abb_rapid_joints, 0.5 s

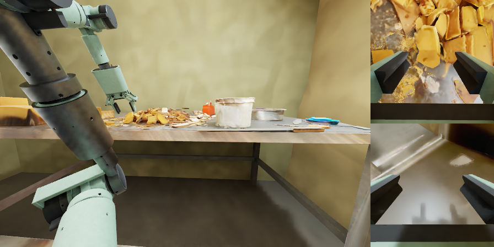R joints 109 -88 -67 -82 13 52 -8, 743 -420 -652, 77 1 -64, -1 -100 -3, 75. L joints -109 102 -29 94 -3 82 -3, 293 650 64, 44 30 -85, 73 -67 15, 63. Torso joints 0. Base. Head 46 10. Camera 72 29 97, 69 70 -15, 71 -70 0
T_ROB_R: MoveAbsJ [108.9,-88.1,-67.2,-81.6,13.2,51.6,-7.7], vmax, fine, tool0;
T_ROB_R: g_MoveTo 75.4;
T_ROB_L: MoveAbsJ [-109.2,102.2,-28.7,94.1,-3.4,82.2,-2.9], vmax, fine, tool0;
T_ROB_L: g_MoveTo 62.7;
Set_torso [0.0];
Set_base [0.0,0.0,0.0];
Set_head [46.0,10.0];

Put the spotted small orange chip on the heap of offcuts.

T_ROB_L: MoveAbsJ [-111.4,102.6,-29.4,96.7,-3.0,79.1,-3.3], vmax, fine, tool0;
T_ROB_L: g_MoveTo 62.0;
Set_head [45.9,10.0];
